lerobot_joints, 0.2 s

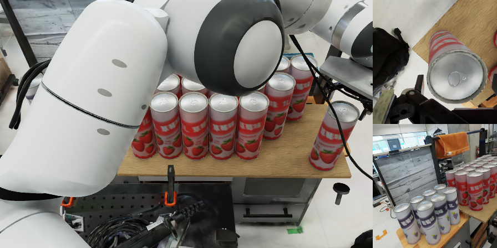R joints -38 47 -16 -76 15 122 -13, 482 -560 280, 0 1 -100, 69 72 1, 88. Camera -131 -209 908, 66 6 -75, 5 -100 -4
{"j1.pos": -37.8, "j2.pos": 47.4, "j3.pos": -16.1, "j4.pos": -76.0, "j5.pos": 14.6, "j6.pos": 122.0, "j7.pos": -12.7, "grip.pos": 100}

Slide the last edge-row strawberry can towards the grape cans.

{"j1.pos": -38.0, "j2.pos": 48.6, "j3.pos": -16.0, "j4.pos": -75.3, "j5.pos": 14.7, "j6.pos": 122.9, "j7.pos": -12.6, "grip.pos": 100}
